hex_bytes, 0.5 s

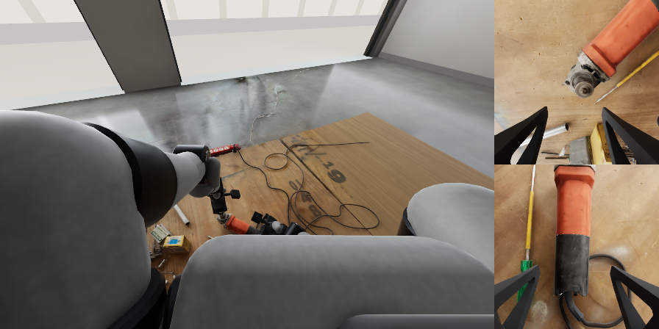R 73 809 308, -52 82 23, 41 1 91, 89. L -131 757 404, 0 100 0, 28 0 -96, 67. Base. Camera 912, 1 73 69, 100 -2 0

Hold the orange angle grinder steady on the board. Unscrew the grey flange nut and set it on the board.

77C7B38F47F471180C0218328898C28077FABD33D1800800800
